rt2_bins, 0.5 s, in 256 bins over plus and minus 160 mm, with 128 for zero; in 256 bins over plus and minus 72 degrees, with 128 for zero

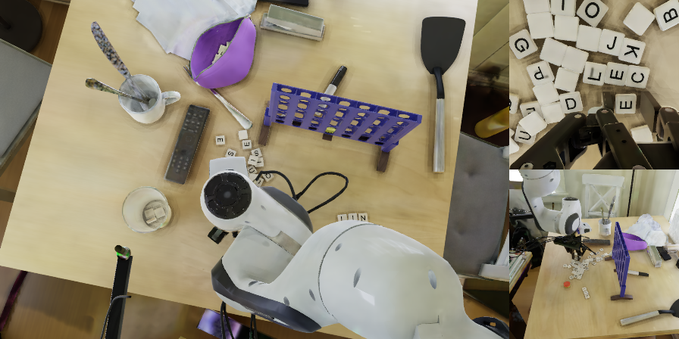R 354 296 12, -1 0 -100, -97 25 1, 32. Camera 297 236 1051, 16 6 -99, 39 -92 1

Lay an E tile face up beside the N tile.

0 128 128 129 128 128 128 255
